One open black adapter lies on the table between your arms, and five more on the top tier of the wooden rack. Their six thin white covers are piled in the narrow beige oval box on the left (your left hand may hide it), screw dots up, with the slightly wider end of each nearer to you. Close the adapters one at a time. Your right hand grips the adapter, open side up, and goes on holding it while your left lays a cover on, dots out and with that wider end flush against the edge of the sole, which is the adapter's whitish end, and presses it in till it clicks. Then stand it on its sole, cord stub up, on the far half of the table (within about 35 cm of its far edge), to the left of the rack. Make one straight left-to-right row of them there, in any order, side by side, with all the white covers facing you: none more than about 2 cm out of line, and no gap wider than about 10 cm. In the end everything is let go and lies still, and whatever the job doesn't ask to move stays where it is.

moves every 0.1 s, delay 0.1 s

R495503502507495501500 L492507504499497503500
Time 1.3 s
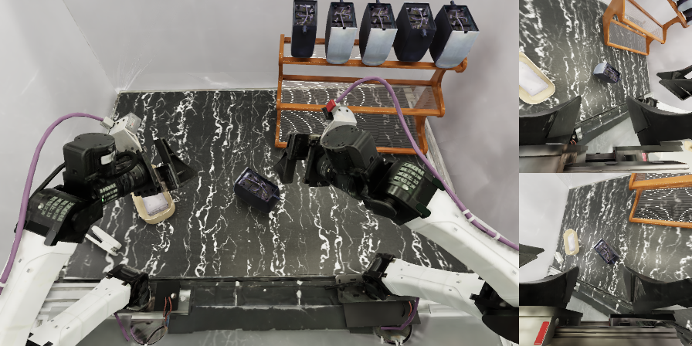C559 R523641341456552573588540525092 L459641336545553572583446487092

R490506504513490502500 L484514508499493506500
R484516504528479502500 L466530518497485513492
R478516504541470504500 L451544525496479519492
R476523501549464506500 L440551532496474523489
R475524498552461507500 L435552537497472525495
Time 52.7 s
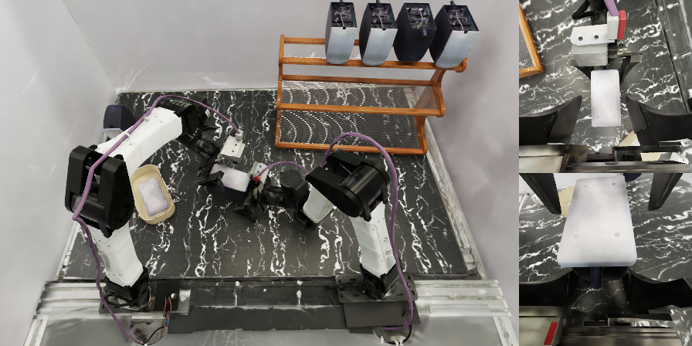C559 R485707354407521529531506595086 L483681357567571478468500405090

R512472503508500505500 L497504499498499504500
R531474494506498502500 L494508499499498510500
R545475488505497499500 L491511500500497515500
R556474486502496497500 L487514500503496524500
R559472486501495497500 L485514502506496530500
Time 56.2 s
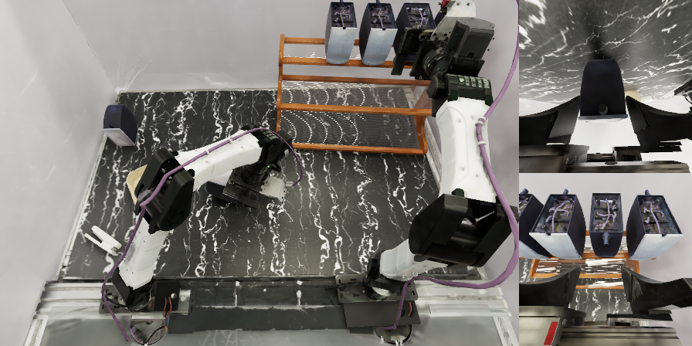C559 R598622405508529595600500491086 L482694357472596506470498405090

R502472504511501498500
R501480502508500498500 L502499501
R500484501507500498500 L502499501
R499487500505499499500 L502499500
R499491499503499499500
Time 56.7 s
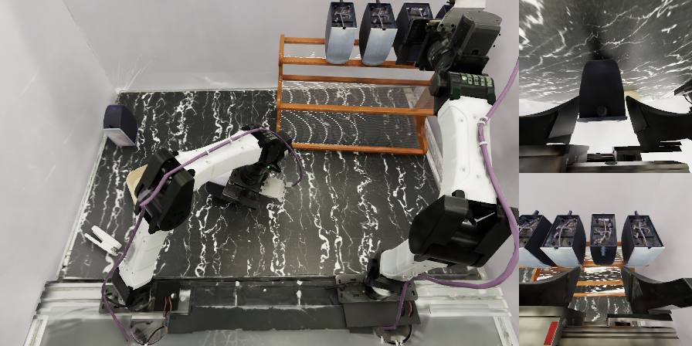C559 R599615406510520598599499490086 L482694356472596506470498405090

R499496498
R499500498
R499501499
R499502499
R499502499
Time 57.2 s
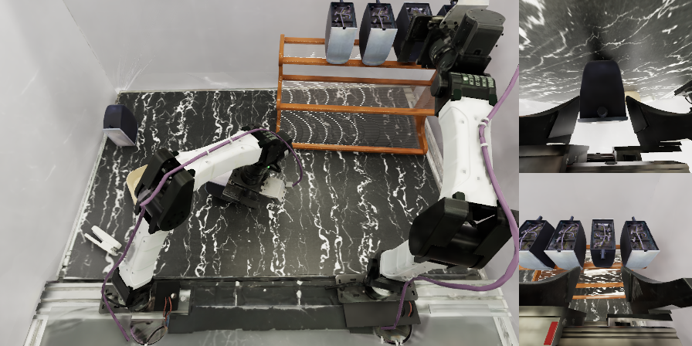C559 R599613406511517598599499489086 L482694357473596507470498405090

R499502499
R499502499
R499502500
R499502500
R499502500
R499502500
R499503500
R500503500
R500503501 L499500500499500500460
R500503503500499500500 L499500500499500500460
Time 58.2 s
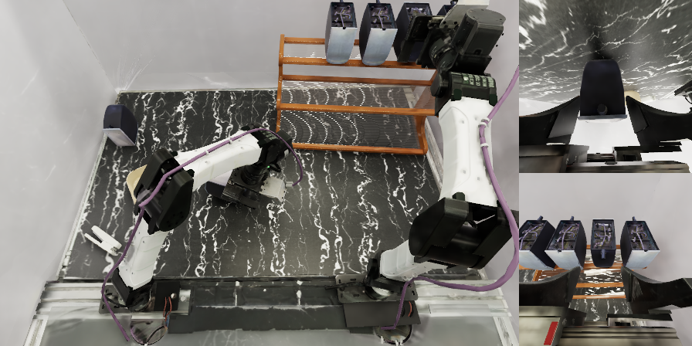C559 R599613406510517598599499490086 L482694357473596507470498405085

R501504506502499500500 L500500500499500500461
R503506509503498500500 L499499501500500500481
R505510513503499500500 L500493501500499499481
R506515516 L500487501501498498481
R504522520 L501469501506493492490
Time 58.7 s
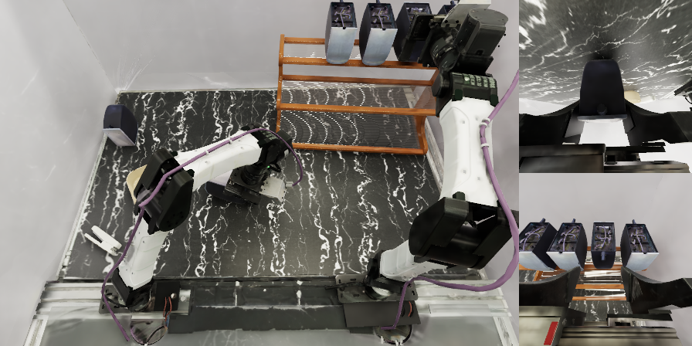C559 R600612407509514599600499491086 L482694356473596507470498405061

R504526524 L502452501511487485490
R504529527 L503436509520481474490
R503530527 L502424518528476466490
R503529526498500501493 L489431533533473461490
R502526526499500500493 L478443546535472459490
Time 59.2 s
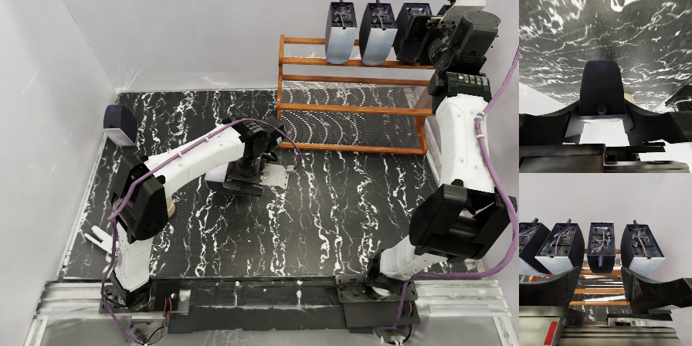C559 R601616412509514599600499491085 L484680356495598517485516402061

R501525526499500500491 L466461554534472460490
R501524526499500500495 L462468559534474460490
R499523525499500500495 L462468561536475459490
R498520525 L464461563539476458490
R497514521 L464452566542477457490
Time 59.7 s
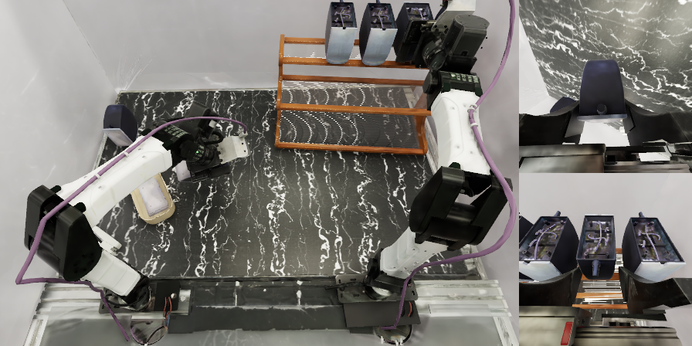C559 R603623418509517598600499491075 L462675364519588544530537412061

R496509519 L463445568544477457490
R496504514 L460439570546476458490
R496502512 L457434570548476459490
R496502511 L454429568550476460490
R496503510 L451422567553475461490
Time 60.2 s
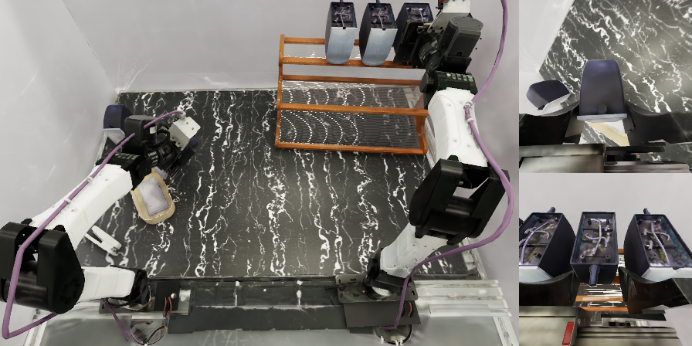C559 R603626421508518598600499492074 L441677376525563573574536443061

R496504510 L449419564555476461490
R496504510 L444418563556475461490
R496504509 L437427562555475464490
R498503506 L429438561553473466490
R501500502 L433450560549476472490
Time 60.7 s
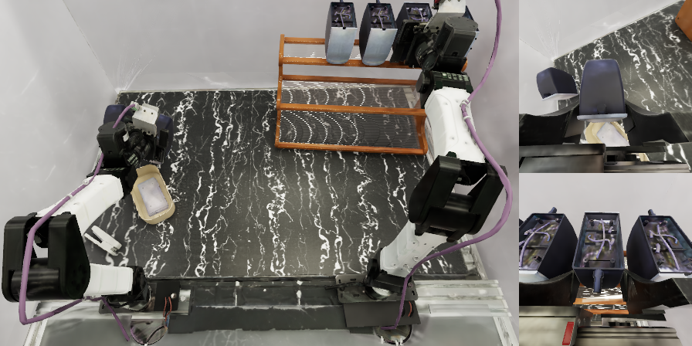C559 R601627423508517598600499493074 L426674388516536592595519476061

R502497500 L439456561547480478490
R501498499 L450465562544484484490
L460474563540488490490
L468479559535491494490
L475478556531494498490
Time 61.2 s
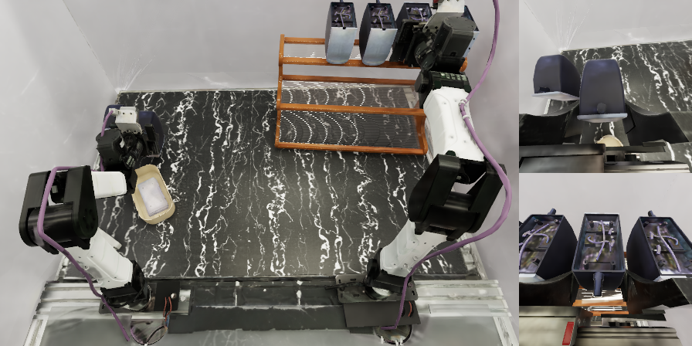C559 R602626424508516598600499492074 L413687400504524597600501496061

L481462545530496501490
R500500500 L500500500500500500490
L500500500
L504501488496501500490
L500501492
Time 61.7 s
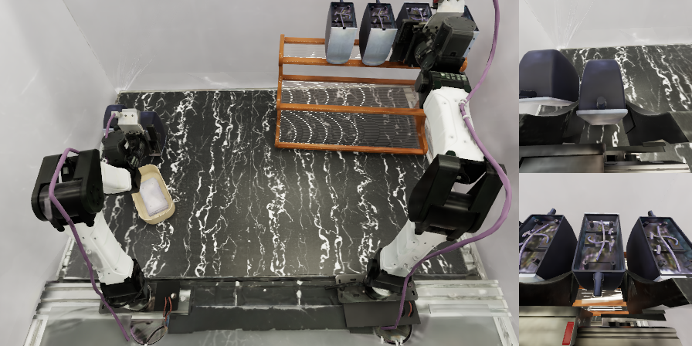C559 R602626424508516598600499492074 L412691404503522598600499497061

hold
hold
hold
hold
hold
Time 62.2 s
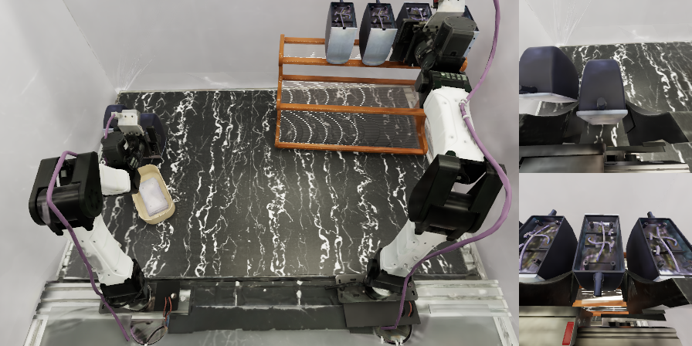C559 R602626424508515598600499492074 L412691403503523597600499497061

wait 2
R500502500 L499494501502499500490
L499488502504500500490
L498474504508500501490
L498459505513500501490
L498446510517500502490
L496434515522499502490
L492433522524498502490
L489432527526498502490
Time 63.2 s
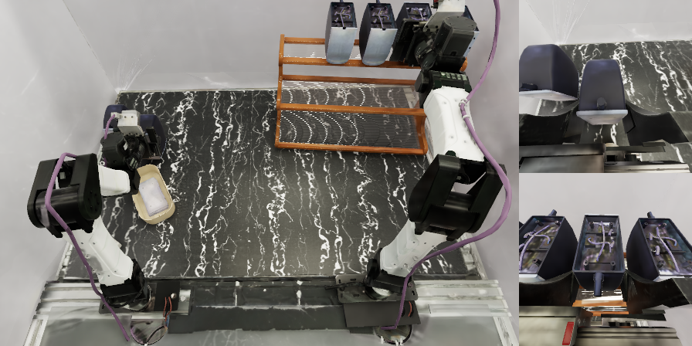C559 R602626424508516598600499492074 L413691402503524597600499497061

L490432527525498502490
L490432527525498502490
L491433526525498503490
L489434528526498502490
L489435528525498503490
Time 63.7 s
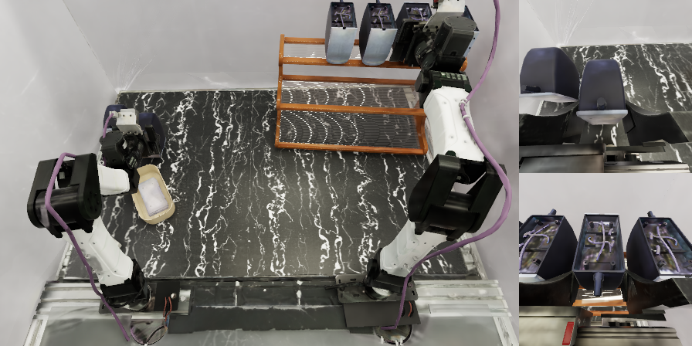C559 R602626424508516598600499492074 L412690403503523597600498498061

L487436530526497503490
L488435529526497503490
L489434527526498503490
L490432525526498503490
L491432525526498503490
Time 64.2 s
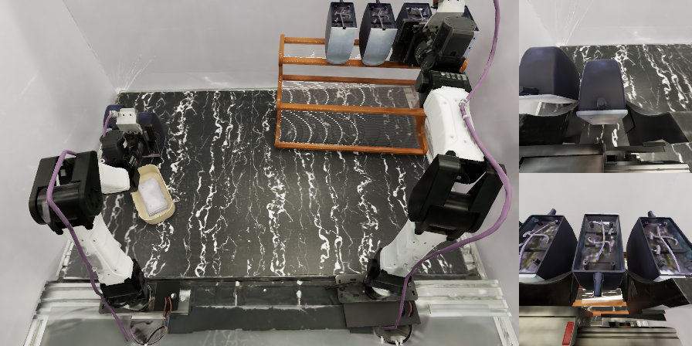C559 R602626424508516598600499492074 L412691404502523597600497498061

L491432525526498503490
L491432525526498504490
L490435526526498504490
L490443523524498504490
L491456518520498503490
